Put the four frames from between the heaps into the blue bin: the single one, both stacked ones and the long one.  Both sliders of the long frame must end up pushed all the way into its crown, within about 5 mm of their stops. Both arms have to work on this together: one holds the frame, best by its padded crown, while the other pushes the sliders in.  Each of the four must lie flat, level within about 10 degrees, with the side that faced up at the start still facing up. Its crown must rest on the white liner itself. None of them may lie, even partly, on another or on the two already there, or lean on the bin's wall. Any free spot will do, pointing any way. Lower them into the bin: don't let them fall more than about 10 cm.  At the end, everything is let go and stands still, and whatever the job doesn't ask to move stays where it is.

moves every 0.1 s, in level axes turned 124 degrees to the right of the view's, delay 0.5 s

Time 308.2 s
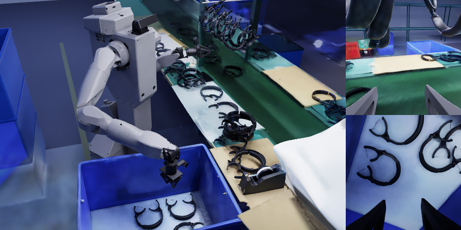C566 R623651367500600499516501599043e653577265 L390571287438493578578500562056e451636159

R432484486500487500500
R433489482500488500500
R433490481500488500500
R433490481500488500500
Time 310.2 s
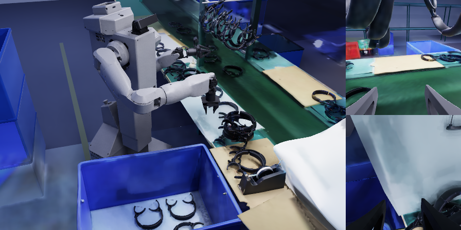C566 R500617354497600502436496577043e601564309 L390571287438493578578500562056e451636159

R416500510502491502500e418499500
R412500510503490503500e413499495
R415499509503490503500e415499491
R419499508503491502500e417499487
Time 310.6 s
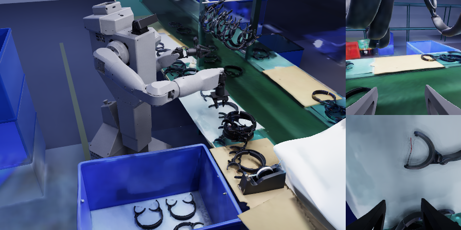C566 R476617358494600505430492571043e580562313 L390571287438493578578500562056e451636159

R434499505502493502500e431499486
R447499503502494502500e444499487
R467499500501497501500e466499491
R487500497
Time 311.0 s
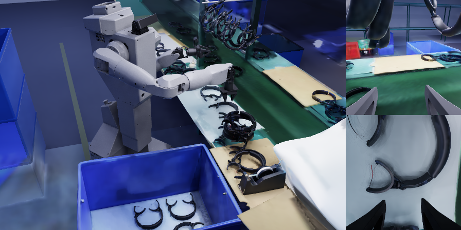C566 R454617362491599507424489564043e558562313 L390571287438493578578500562056e451636159

hold
R505501504
R504501503
R502501501
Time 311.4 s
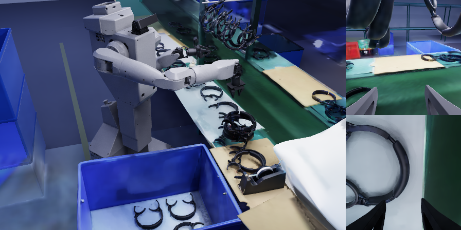C566 R436616365488599508420486558043e541561311 L390571287438493578578500562056e451636159

hold
hold
R500506500
R499513500500499500500
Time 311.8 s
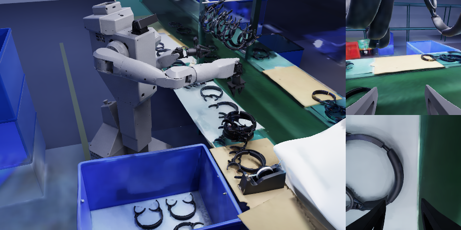C566 R434616364488599508420485558043e537561310 L390571287438493578578500562056e451636159

R498527500500497500500
R498539499500496500500
R497541496499496500500
R496538496499497500500
R495529498e490522490
R495524498e491520491
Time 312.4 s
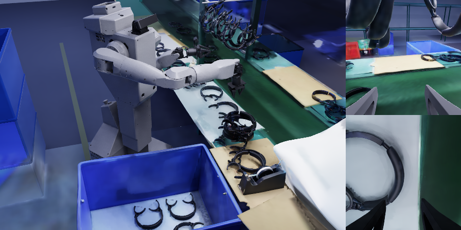C566 R435620366488599509419485557043e537564309 L390571287438493578578500562056e451636159

R495520496
R497519496
R497510498500499500460
R498504499500499500460
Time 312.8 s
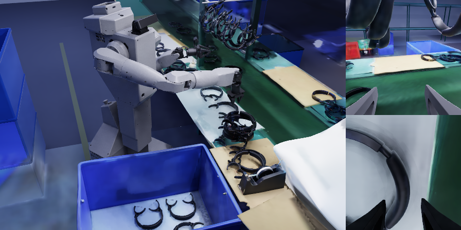C566 R435635366489599509417486554043e535570307 L390571287438493578578500562056e451636159

R497500499500499501472
R498500499500500501480
R498500499500500500480
R498500499500499500480
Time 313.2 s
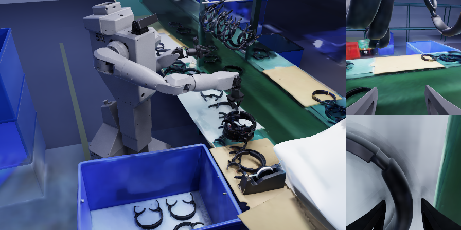C566 R434641365489599508417486554029e533575305 L390571287438493578578500562056e451636159

R498492499
R499485499
R500472501
R500461502
R501464504e505488506
R502474503e504492504
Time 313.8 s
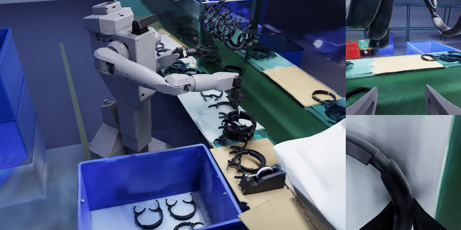C566 R434641365488599508417486554021e533574305 L390571287438493578578500562056e451636159

R502490501
R503500499
hold
hold
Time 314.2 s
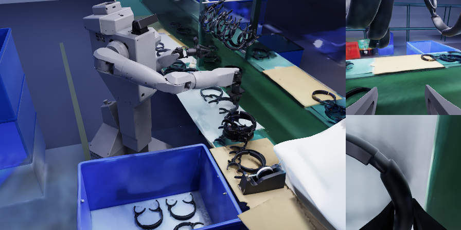C566 R433629365488599508416486553021e534571306 L390571287438493578578500562056e451636159

hold
hold
hold
hold
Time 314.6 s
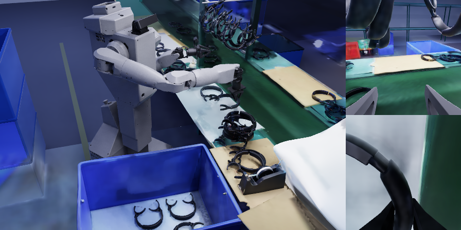C566 R433626365488599508416485553021e535569307 L390571287438493578578500562056e451636159

hold
R507499498500501500490
R515499497500502500490
R533498496500504500490
R547498496500506500490
R564497495500508500490
R573495494500509500490
R580494491500509500490e586500505
R586493488500510500490e591498500
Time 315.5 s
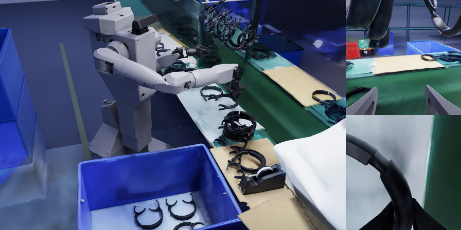C566 R438625363488599509418485555021e543570309 L390571287438493578578500562056e451636159

R593493486500511500490e596497495
R600493484500512500490e601496489
R606492483500513500490e605494482
R612492481500513500490e608492476
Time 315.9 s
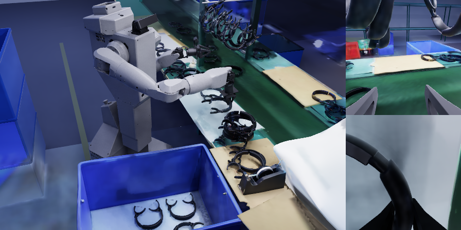C566 R458624360489599509423486562021e563571312 L390571287438493578578500562056e451636159

R616491480500514500490e610491468
R621489479501515500490e612489461
R626489478501515500490e614487453
R630488477501516500490e614486445
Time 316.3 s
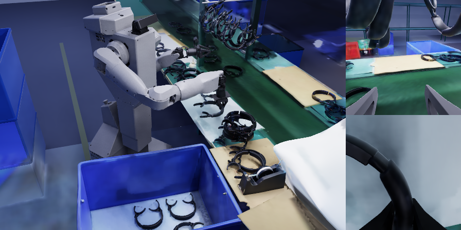C566 R479623357490599510429486569021e586571311 L390571287438493578578500562056e451636159

R635488478501518500490e614486436
R639489479501520500490e612485428
R644492483501523500490e609486422
R648495486501526500490e605487416
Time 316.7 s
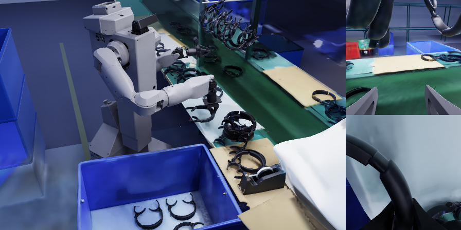C566 R502622353491599510435486575021e607569305 L390571287438493578578500562056e451636159

R652498490501529500490e599488411
R655502494500531500490e592489409
R658504497500533500490e584489407
R659505500500535500490e577489408
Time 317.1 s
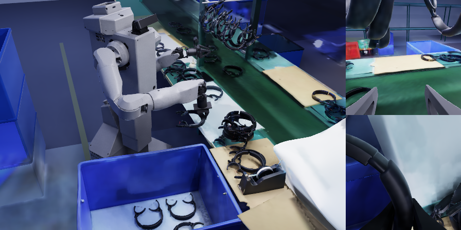C566 R525620350492599512444486582021e627567295 L390571287438493578578500562056e451636159

R659506502501536499490e568489410
R658507503501536499490e560488414
R655508503500536499490e551488420
R650509504500535499490e542489428
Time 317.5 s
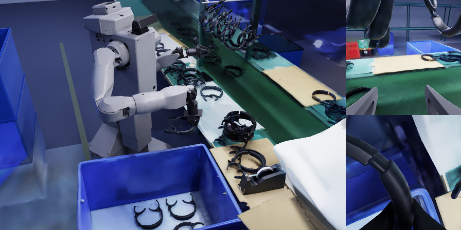C566 R548620350494599513457486589021e642565284 L390571287438493578578500562056e451636159

R643508505500534499490e534490437
R632509505500531499490e525491449
R614509504500527498490e517493462
R590509503500521498490
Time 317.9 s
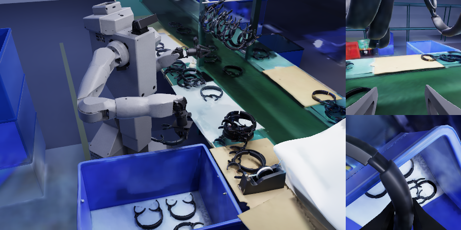C566 R582621352497599514483486597021e658563264 L390571287438493578578500562056e451636159

R566515499500516500490
R559522496500514501490
R558534486500512500490
R556543477499511499490
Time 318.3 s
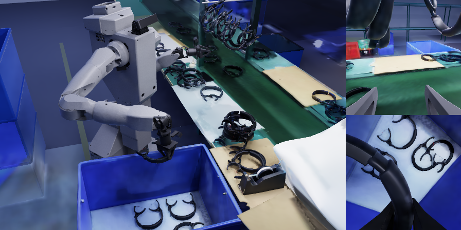C566 R630624354504599514522485596021e667561248 L390571287438493578578500562056e451636159

R547551469498509499490
R541554468499508500490
R538554468499507500490
R539553468499507500490
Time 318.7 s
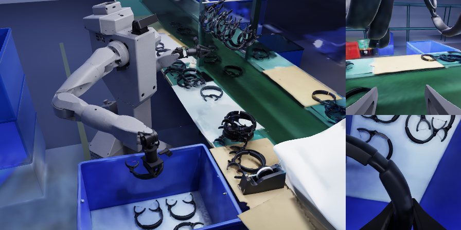C566 R653631354506599515540484590021e670560240 L390571287438493578578500562056e451636159

R541552469499507499490
R541552468499507499490
R536555471499506499490
R532558473499506500490e495523499
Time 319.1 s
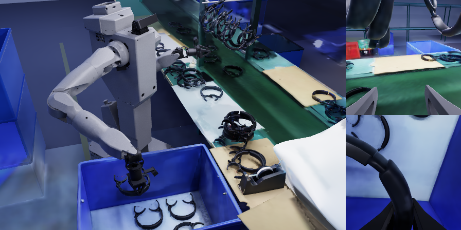C566 R669652342507599513550485585021e671562233 L390571287438493578578500562056e451636159

R522563479499504500490e491532505
R517573481500503501490e487540509
R513589480e480550515
R508596478e474557519
